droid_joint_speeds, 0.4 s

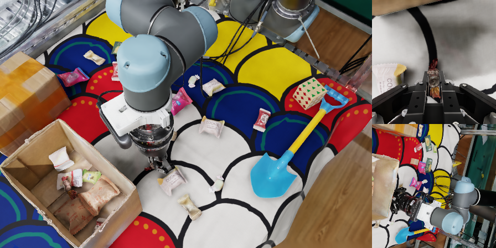R joints -1 -74 98 -114 -90 16, 575 104 16, 0 0 -100, -25 -97 0, 18. Camera 784 327 744, -41 -28 -87, -62 79 4

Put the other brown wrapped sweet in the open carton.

[-0.01, -0.25, -0.14, 0.21, 0.01, -0.01, 0.80]
